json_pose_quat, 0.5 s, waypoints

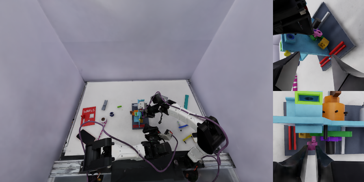R 301 -35 118, 7 70 -71, 100 0 9, 15. L 200 -54 140, 94 -16 -30, -34 -52 -78, 59. Camera -55 41 878, 62 -2 -79, -4 -100 0
{"right": {"position": [0.301, -0.035, 0.118], "rotation": [0.239, -0.642, -0.664, -0.299], "gripper": 0.015}, "left": {"position": [0.200, -0.054, 0.140], "rotation": [0.229, -0.680, 0.432, -0.546], "gripper": 0.059}}

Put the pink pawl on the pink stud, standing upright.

{"right": {"position": [0.302, -0.036, 0.117], "rotation": [0.239, -0.638, -0.666, -0.304], "gripper": 0.000}, "left": {"gripper": 0.060}}
